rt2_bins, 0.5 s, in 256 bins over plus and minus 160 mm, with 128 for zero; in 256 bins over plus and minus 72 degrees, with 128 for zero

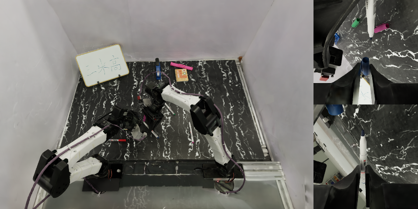R 201 60 89, -46 49 -74, 47 -58 -67, 9. L 267 139 106, 46 -52 -72, -47 54 -70, 13. Camera -170 0 954, 51 3 -86, 0 -100 -3

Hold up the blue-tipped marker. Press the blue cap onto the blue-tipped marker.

0 128 128 128 128 128 128 255 128 128 128 128 128 128 255
